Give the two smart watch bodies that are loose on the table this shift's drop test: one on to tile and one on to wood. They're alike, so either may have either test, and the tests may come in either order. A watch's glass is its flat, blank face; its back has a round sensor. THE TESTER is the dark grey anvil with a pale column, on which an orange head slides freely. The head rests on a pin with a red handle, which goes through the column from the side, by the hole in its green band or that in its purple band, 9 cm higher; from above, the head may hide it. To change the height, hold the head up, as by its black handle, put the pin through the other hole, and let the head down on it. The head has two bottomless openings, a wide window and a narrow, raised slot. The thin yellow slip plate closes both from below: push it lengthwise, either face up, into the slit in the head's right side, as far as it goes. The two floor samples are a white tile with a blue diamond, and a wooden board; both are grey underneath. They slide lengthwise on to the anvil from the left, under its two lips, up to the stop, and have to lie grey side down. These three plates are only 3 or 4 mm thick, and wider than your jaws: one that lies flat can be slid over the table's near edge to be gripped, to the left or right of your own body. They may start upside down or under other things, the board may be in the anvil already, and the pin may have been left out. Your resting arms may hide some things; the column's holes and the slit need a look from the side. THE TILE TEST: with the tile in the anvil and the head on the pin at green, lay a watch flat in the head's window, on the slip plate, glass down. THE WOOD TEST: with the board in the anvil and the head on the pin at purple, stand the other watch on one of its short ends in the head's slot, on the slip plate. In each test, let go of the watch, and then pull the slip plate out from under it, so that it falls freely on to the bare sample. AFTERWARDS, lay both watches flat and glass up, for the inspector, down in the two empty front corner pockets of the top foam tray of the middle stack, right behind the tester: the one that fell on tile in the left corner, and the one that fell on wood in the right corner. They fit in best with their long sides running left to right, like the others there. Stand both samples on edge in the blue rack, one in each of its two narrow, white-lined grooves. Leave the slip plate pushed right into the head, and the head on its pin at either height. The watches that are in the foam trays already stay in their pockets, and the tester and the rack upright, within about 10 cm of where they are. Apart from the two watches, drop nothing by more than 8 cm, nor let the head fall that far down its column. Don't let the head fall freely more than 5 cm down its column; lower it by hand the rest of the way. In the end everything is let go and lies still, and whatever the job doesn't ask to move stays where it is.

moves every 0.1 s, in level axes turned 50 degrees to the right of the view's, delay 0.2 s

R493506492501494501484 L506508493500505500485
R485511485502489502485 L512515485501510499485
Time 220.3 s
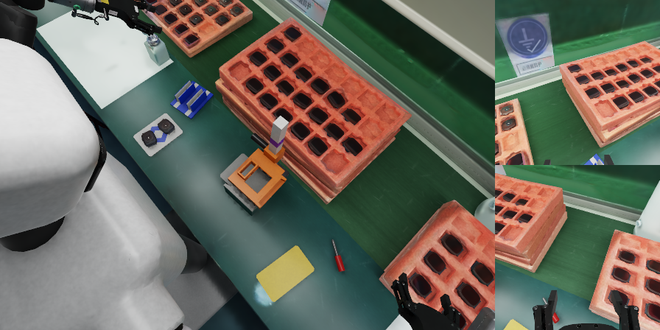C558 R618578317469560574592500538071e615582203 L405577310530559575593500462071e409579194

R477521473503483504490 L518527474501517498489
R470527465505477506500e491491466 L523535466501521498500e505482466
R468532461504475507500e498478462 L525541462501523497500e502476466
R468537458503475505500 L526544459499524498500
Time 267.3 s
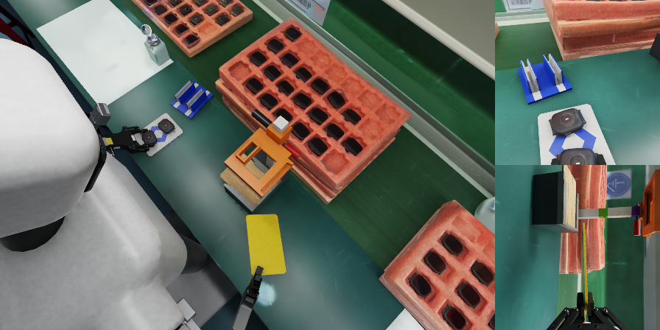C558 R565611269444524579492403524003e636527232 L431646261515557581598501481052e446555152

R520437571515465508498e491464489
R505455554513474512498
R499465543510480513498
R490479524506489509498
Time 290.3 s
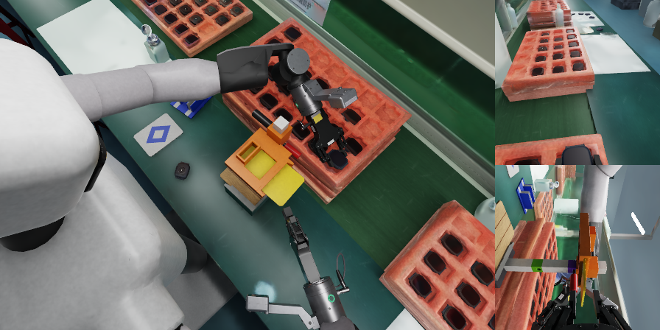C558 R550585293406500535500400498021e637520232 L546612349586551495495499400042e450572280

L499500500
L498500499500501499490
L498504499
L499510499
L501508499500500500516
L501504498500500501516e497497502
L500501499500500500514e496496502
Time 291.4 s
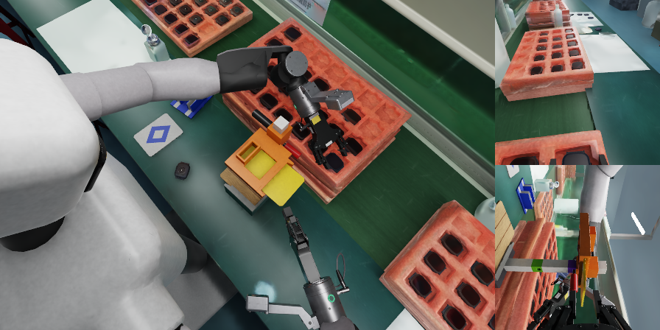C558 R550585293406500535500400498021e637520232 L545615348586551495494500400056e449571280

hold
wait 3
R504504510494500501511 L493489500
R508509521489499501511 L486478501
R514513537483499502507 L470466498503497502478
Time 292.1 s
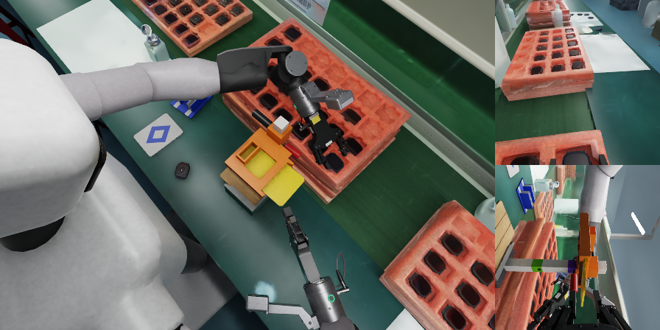C558 R551586294406501535500400502025e638524231 L544614348586551494494499400056e446571280

R517515547478499503500 L459461494504495503478
R514511548477499503500 L450461488506493504485
R509506545477498504500 L448464486507491505500
R498500536476496504500e489543521 L447464483507491505500
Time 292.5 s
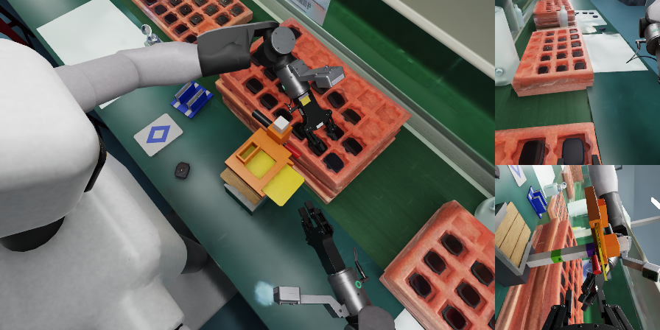C558 R556595308405511531500406534031e638539230 L529600347584555503501503400035e431570275

R491497531473494504500e489529532 L447465483506491506500e450486471
R480491523470491504500e489519536 L447465484506491506500e455483470
R473487517468489504500e487516538 L448465484507492506500
R466483510466488503500e486515538 L452467483505493505500
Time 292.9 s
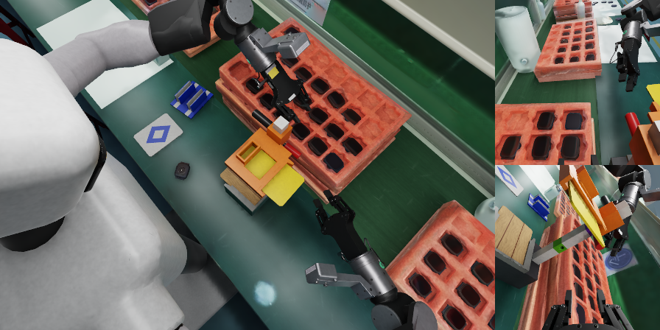C558 R555597319404516524502422562031e635553235 L508586340577561518514511402035e411566263

R462479505466487504500e484515537 L456469481504493505500
R463478502471488504500e484513534 L467474477501496505500
R469483503478492503500 L476478473499498505500
R480489504485495502500 L499487465493504503500
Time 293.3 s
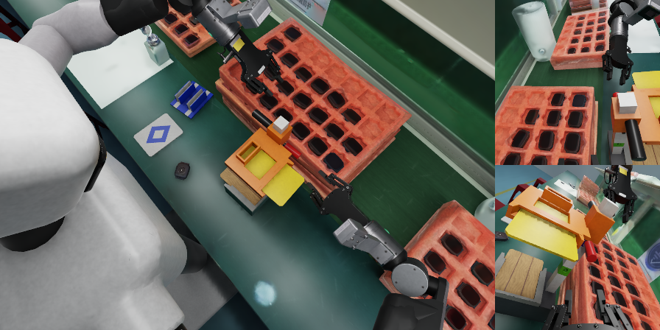C558 R543592321402518501493458591031e630558247 L490574332571565527522516404035e399559254

R486492503490496501500 L518495458488508502500
R494495502495499500500 L526504467489508501500
R498497501 L524508479493506500500
L521512491497503500500e505499509
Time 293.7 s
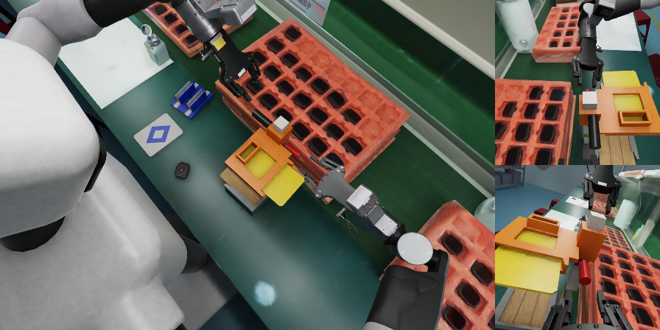C558 R537590322402517493489474596031e626560253 L494572318570570513515503401035e397555252

Re502492503 L520515497e504499508
Re502491504 L516515499
R501498501 L516514499
R500497501 L510508499500501500465
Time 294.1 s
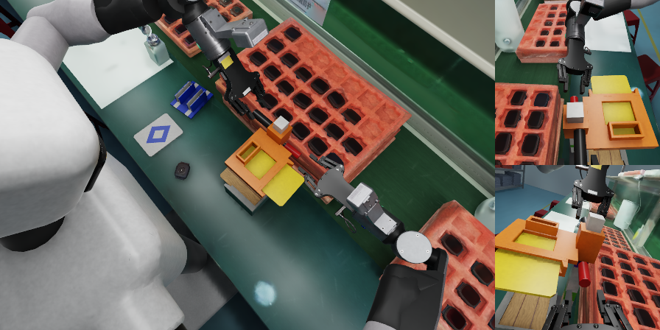C558 R537590321402517493489474596031e627559254 L501578316570571510513501401035e399556256

L504503499499501500465
L501500500500500500478
L500500501500500500483
L500500501500500500483
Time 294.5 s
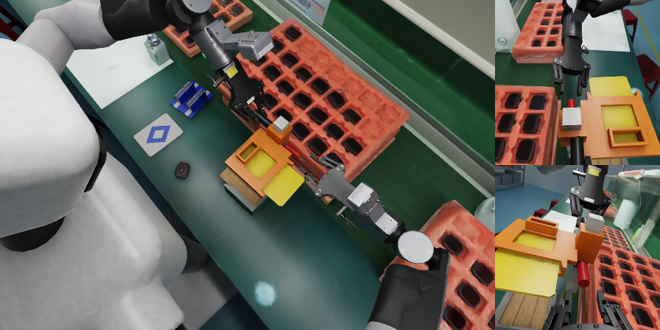C558 R537589322402517493489474596031e627558254 L503580316570571508512500401018e400557257

L500500501500500500483
hold
hold
hold
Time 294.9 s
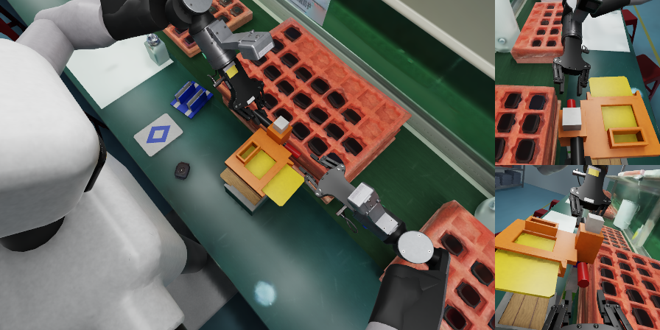C558 R537589322402517493489474596031e627558254 L503580316570571508512500401018e401557257

hold
L500492501
L500484501
L500486501
L500493501
L500497501
L500497501
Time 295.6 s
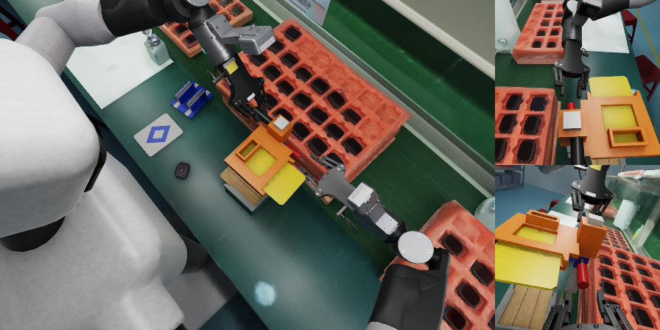C558 R537589322402517493489474596031e627558254 L503577316570571508512500401018e401556258

L500497501
L500497501
L500497501
L500498501
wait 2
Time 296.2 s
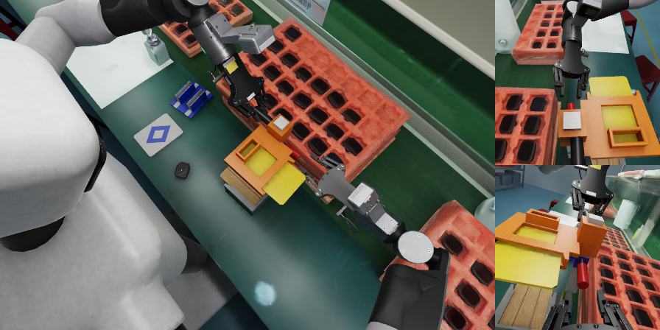C558 R537589322402517493489474596031e627558254 L503576316570571508512500401018e401556258

hold
R492500499
R484500498
R479501496
R478501496
R481501497
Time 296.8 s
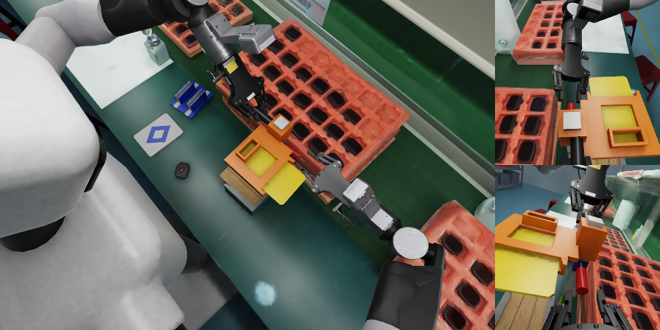C558 R532589321402517494490474596031e626559255 L503576316570571508512500401018e401556258

R483500497
R490500498500499500468
R496500498500499500468
R499501500500499500481
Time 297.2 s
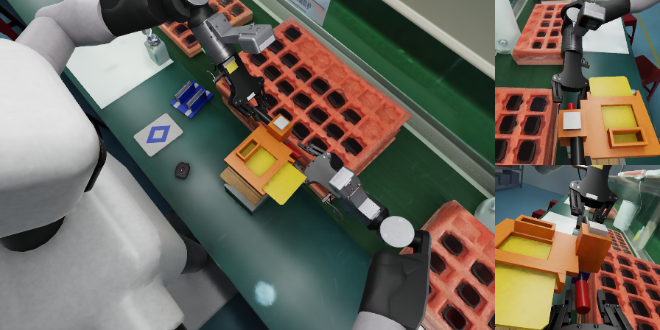C558 R526589321402516493489474596020e625560256 L503576316570571508512500401018e401556258

R500501500500500500483
R500501501500500500483
R500501501500500500483
hold
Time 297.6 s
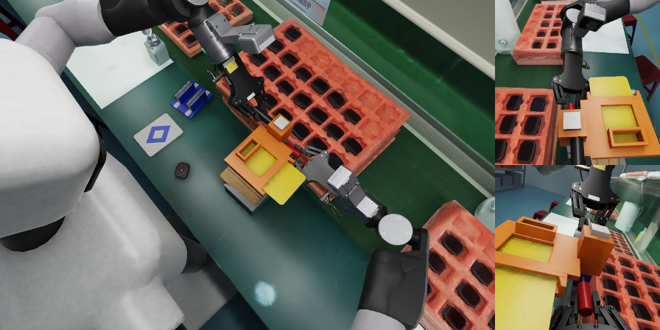C558 R526589320402516492488474596018e625560256 L503576316570571508512500401018e401556258

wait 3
R509501501
R518501502
R524500503
R524500503
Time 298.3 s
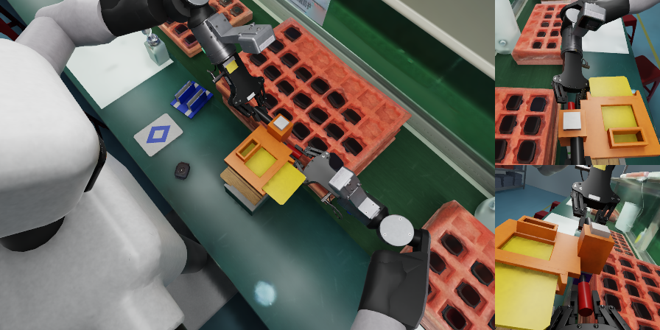C558 R529589321402516492488474596018e625560256 L503576316570571508512500401018e401556258

R521503503
R518506503
R510523501
R504538500
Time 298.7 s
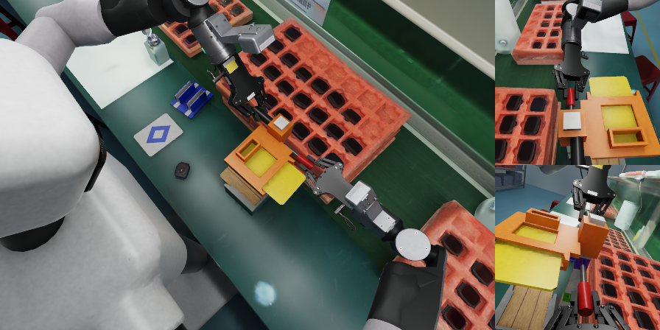C558 R537590322402516492488474596018e626560255 L503576316570571508512500401018e401556258

R499549497e487515510
R499551498e484516512
R494534499
R489517498
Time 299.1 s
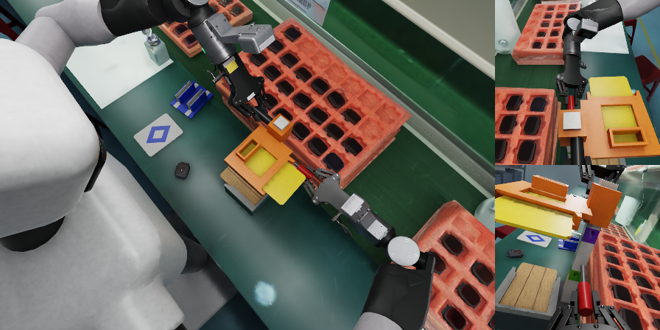C558 R539607322402516493489473596018e623564257 L503576316570571508512500401018e401556258

R492505498
R497502498
hold
hold
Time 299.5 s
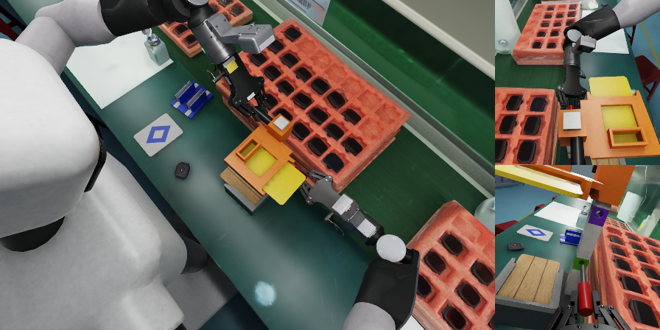C558 R536612322402516493489474596018e620566259 L503576316570571508512500401018e401556258

R498500498
R497499497
R498499497
R498499498
R497500498
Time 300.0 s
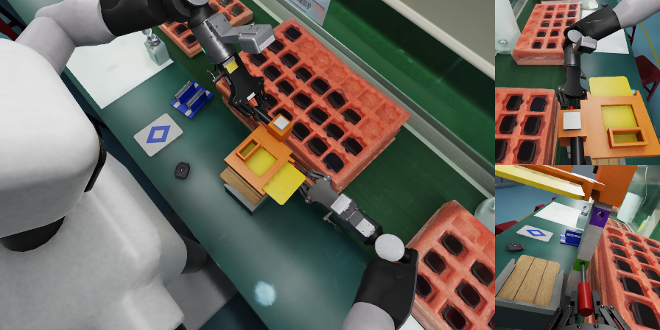C558 R535611321402516493489473596018e620566259 L503576316570571508512500401018e401556258

R496500498e500494505
R498500499e501493506
R498498500
R497498500
